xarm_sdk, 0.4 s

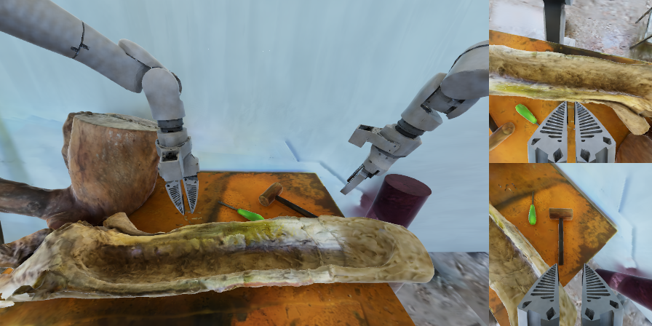R 380 -343 206, 30 17 -94, 74 -66 12, 60. L 276 189 197, -9 -3 -100, -21 98 -1, 17. Base. Camera -117 24 581, 87 -1 -50, -1 -100 1
right.set_servo_cartesian([379.9, -343.2, 206.1, 172.6, -19.0, 50.5])
right.set_gripper_position(424)
left.set_servo_cartesian([276.3, 188.8, 196.8, -179.4, -5.4, -168.1])
left.set_gripper_position(118)
base.move(0.0, 0.0, 0.0)

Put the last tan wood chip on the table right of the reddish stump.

right.set_gripper_position(428)
left.set_servo_cartesian([317.4, 213.2, 196.9, -179.6, -0.9, -162.3])
left.set_gripper_position(103)
